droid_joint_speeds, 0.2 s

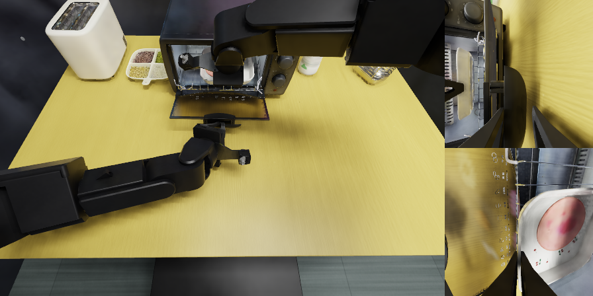R joints -82 13 100 -81 -55 13 69, 629 11 111, 40 0 -92, 92 0 40, 4. L joints 34 -31 -80 105 -28 0 -51, 525 26 36, 86 -36 -37, -39 1 -92, 31. Torso joints 100. Base. Camera 217 25 470, 50 -1 -87, 0 -100 1

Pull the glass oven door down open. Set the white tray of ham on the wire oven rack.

[0.01, -0.10, 0.01, 0.20, 0.01, 0.03, -0.05, 1.00, 0.00, 0.00, 0.00, 0.00, 0.00, 0.00, 0.00, 0.70, 0.000, 0.000, 0.000, 0.00]
